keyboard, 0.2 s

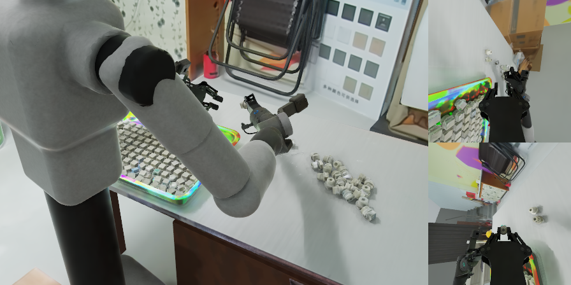R 104 648 1159, -16 27 95, 35 92 -20, 18. L 9 643 1161, 91 40 -7, 39 -91 -14, 25. Camera 777, 0 56 83, 100 0 0

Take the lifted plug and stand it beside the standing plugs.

R> d3 f4 w12 k4 q1 l7 x14 L> a11 f4 s6 i3 q1 j7 x1
